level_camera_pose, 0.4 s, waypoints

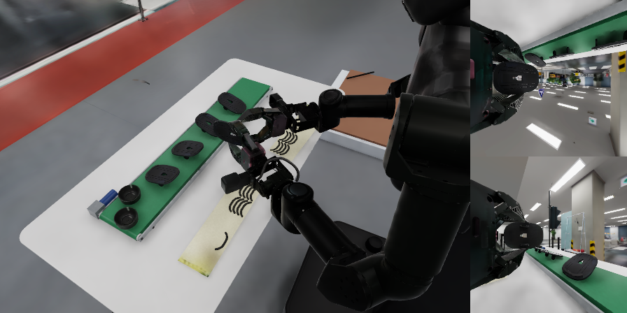R 2 657 750, -94 0 -34, 0 100 0, 75. L -20 659 757, -51 0 86, 0 -100 -1, 80. Camera 799, 0 72 70, 100 0 0
R501664437406500466500600500075 L495665439449500586500400499080

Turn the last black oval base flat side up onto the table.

R521666459418513444491593534076 L499670437452521585512405530067
